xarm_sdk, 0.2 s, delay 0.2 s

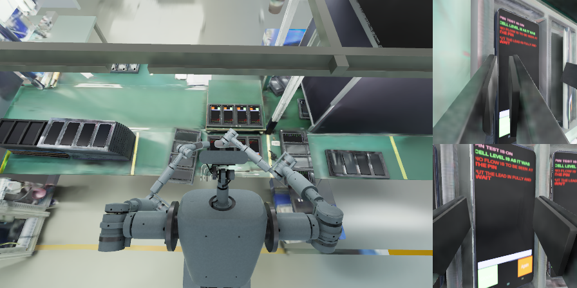R 568 -72 50, 34 -13 -93, 0 -99 14, 57. L 568 76 42, 40 -54 -74, -1 -81 59, 9. Camera -21 24 1359, 42 0 -91, 1 -100 1
right.set_servo_cartesian([567.6, -71.9, 50.4, 171.5, -19.6, 2.7])
right.set_gripper_position(546)
left.set_servo_cartesian([567.6, 75.7, 42.3, 141.7, -19.4, 13.9])
left.set_gripper_position(89)

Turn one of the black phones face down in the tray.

right.set_servo_cartesian([567.6, -83.5, 70.5, 170.5, -19.7, 3.0])
right.set_gripper_position(536)
left.set_servo_cartesian([566.7, 76.6, 40.3, 143.0, -19.1, 13.5])
left.set_gripper_position(94)
